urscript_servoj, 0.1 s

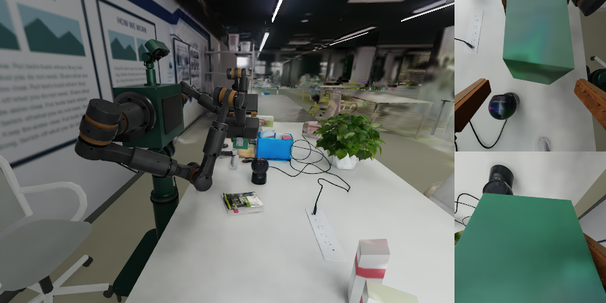R joints 150 -116 73 96 48 -121 -17, 399 -48 278, 0 70 -71, -100 2 2, 67. L joints -148 -95 136 -111 -64 106 0, 402 58 328, 1 -57 -82, -100 -1 -1, 72. Camera 429 -985 567, -9 94 -34, 100 10 0
servoj([2.6265, -2.0196, 1.2743, 1.6725, 0.8433, -2.1066, -0.3036]) # right
rq_move(18) # right
servoj([-2.5794, -1.6539, 2.3666, -1.9390, -1.1160, 1.8455, -0.0066]) # left
rq_move(1) # left

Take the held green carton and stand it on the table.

rq_move(42) # right
servoj([-2.5791, -1.6649, 2.3672, -1.9364, -1.1119, 1.8529, -0.0119]) # left
rq_move(0) # left
